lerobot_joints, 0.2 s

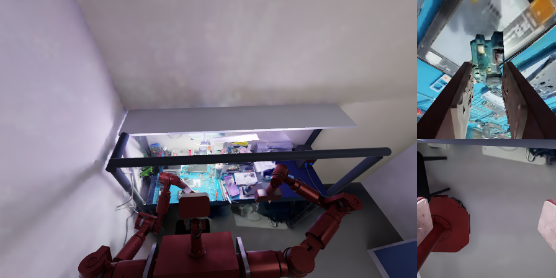R joints 32 34 13 -110 92 101 53, 334 -413 147, 1 -1 -100, 2 -100 1, 74. L joints -3 106 99 67 -10 -110 25, 478 59 53, 20 -26 -95, 75 66 -2, 18. Camera -62 -35 1186, 68 -4 -73, -6 -100 0
{"right_j1.pos": 32.2, "right_j2.pos": 33.5, "right_j3.pos": 13.3, "right_j4.pos": -110.2, "right_j5.pos": 92.2, "right_j6.pos": 101.0, "right_j7.pos": 52.7, "right_grip.pos": 100, "left_j1.pos": -2.7, "left_j2.pos": 106.4, "left_j3.pos": 99.1, "left_j4.pos": 66.7, "left_j5.pos": -10.4, "left_j6.pos": -110.2, "left_j7.pos": 24.9, "left_grip.pos": 25}

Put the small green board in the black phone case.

{"right_j1.pos": 32.2, "right_j2.pos": 33.5, "right_j3.pos": 13.3, "right_j4.pos": -110.2, "right_j5.pos": 92.2, "right_j6.pos": 101.0, "right_j7.pos": 52.7, "right_grip.pos": 100, "left_j1.pos": -3.6, "left_j2.pos": 106.6, "left_j3.pos": 98.2, "left_j4.pos": 63.1, "left_j5.pos": -9.7, "left_j6.pos": -103.1, "left_j7.pos": 23.0, "left_grip.pos": 19}
